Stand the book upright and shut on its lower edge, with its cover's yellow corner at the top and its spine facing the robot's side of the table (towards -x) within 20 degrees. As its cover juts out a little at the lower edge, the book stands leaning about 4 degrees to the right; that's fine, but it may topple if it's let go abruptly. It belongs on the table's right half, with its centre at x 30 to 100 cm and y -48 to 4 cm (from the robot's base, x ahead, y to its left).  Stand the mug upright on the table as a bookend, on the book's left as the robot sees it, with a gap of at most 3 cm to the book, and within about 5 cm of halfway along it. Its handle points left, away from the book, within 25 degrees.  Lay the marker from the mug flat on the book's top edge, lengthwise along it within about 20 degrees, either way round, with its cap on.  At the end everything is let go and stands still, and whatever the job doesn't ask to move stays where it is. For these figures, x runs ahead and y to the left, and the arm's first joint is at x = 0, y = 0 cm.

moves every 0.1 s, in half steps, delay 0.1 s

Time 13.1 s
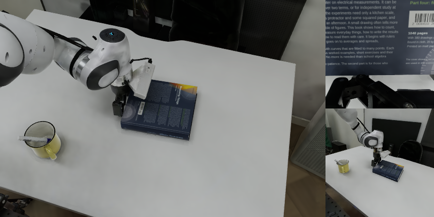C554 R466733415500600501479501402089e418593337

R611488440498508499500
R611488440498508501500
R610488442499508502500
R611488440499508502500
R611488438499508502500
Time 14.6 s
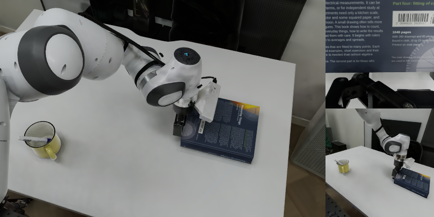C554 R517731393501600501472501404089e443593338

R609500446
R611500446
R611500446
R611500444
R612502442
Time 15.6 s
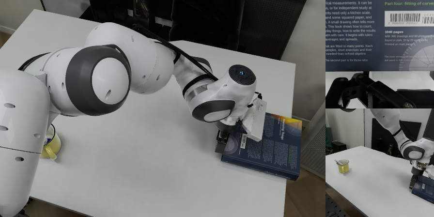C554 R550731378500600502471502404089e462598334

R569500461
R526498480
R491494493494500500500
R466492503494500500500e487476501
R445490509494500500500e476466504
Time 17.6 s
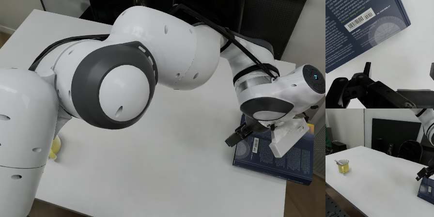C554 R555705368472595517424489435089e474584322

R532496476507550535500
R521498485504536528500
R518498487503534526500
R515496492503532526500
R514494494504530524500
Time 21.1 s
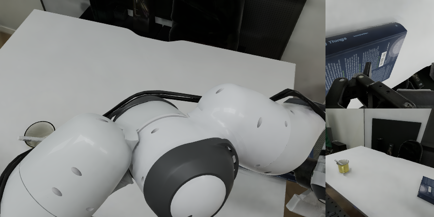C554 R577703348460569561419443511089e501595299

R548500478511548528500
R548500476511550528500
R548498476509550527500
R549498474509550527500
R547498474509550527500
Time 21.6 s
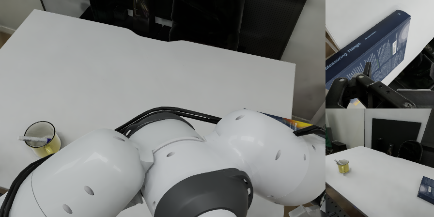C554 R585703342469560574436429530089e505597292

R546498471509550527500
R546500471509552527500
R546502469509552527500
R547504467507554527500
R547508466507554527500
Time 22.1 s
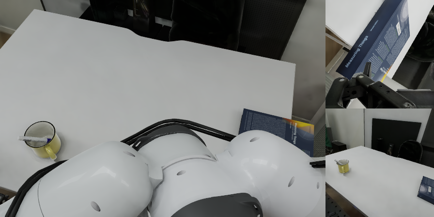C554 R594701336483551584464417542089e507598287

R542520468505554526500
R539530472505554526500
R531552478505554526500
R523564484504550524500
R516566488503542519500
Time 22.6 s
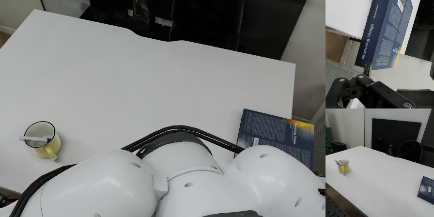C554 R601704331498546589489412546089e508599284

R512564489502534515500
R509554490501530513500
R510546488499526510500
R510540488498522508500
R508536488498520506500
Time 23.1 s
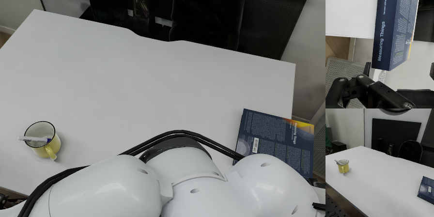C554 R602714331508544589505410544089e509603284

R508532488496520505500
R508532488496518505500
R505534489496518505500
R505532489497516503500
R505526489498514501500
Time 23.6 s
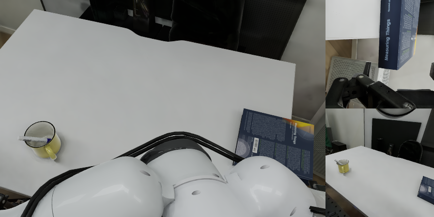C554 R603717331511544589511410543089e509604284

R504522487498512501500
R506516487498512501500
R506514487496510501500
R505514489496510499500
R505514489496510499500
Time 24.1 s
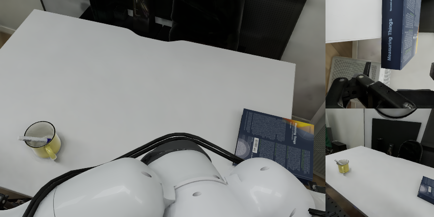C554 R603718331513544589513410542089e509605284

R501514490496508499500
R496510493
R495506496
R496500501
R497498503
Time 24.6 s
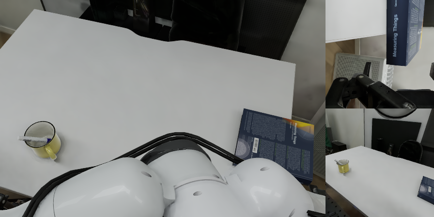C554 R604720329516545588515411543089e509605284

R499496502
R500494500
R501494498
R501494496
R499494496
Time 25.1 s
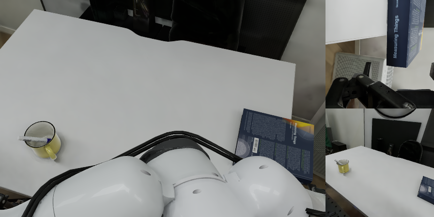C554 R603721330516545588514411543089e509605285

R499496498
hold
hold
hold
hold
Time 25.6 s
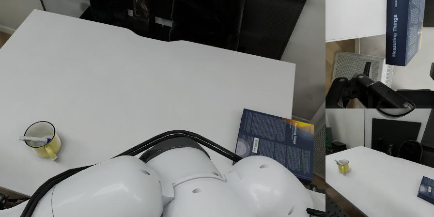C554 R603720329517545587514411544089e509604285

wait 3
R507504519
R512508537
R520514555
R529520566502498501500
R534532576
R536544579
R535556581
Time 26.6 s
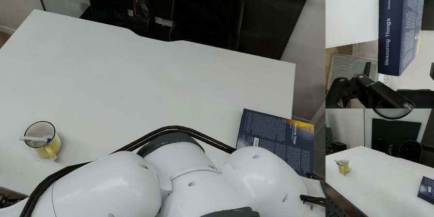C554 R604720339515545588512411544089e508606288

R534562585
R533554568
R529544550
R528534533
R526528524
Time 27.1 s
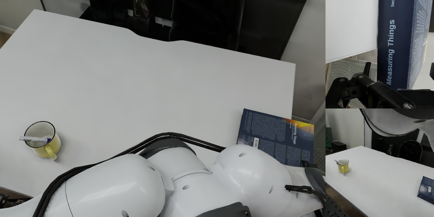C554 R606726350514546588512411545089e508616291

R524518517503504503480
R521512514503504503480
R518506509503504503463
R516504509503504503473
R515478515508502502468
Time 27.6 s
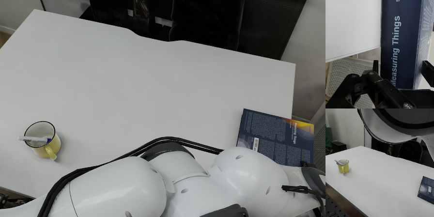C554 R608728351515547587512412545067e507619291

R515458519510502501471
R517438521513502499460
R516420523515502500460
R516400523517502499460
R514388525519502497460
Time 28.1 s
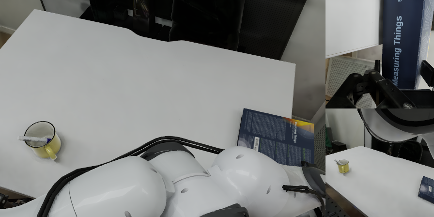C554 R608726352516546587512411545063e507617291

R503382526519500491460
R492378527517500484460
R476378526514498473460
R463378527511496462460
R450384523511494453460
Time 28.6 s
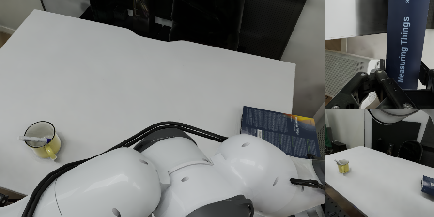C554 R609714353520541589504409541050e507607291

R442390523511492447460
R438400520513490446460
R434410519516486444490
R434418519516482444490
R436426519516480444490
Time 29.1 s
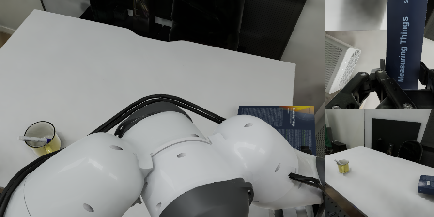C554 R602702353528531591474411538049e504593292

R440434520513474446490
R442438523510472444490
R443442525505468447490
R442444527498466448490
R436444530489464451490
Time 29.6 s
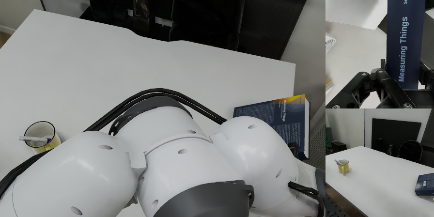C554 R593695354524519595444423530048e502588291

R431446530483464451490
R420448533474466451490
R412452533469470450490
R403462533462476450490
R400468532460480451490
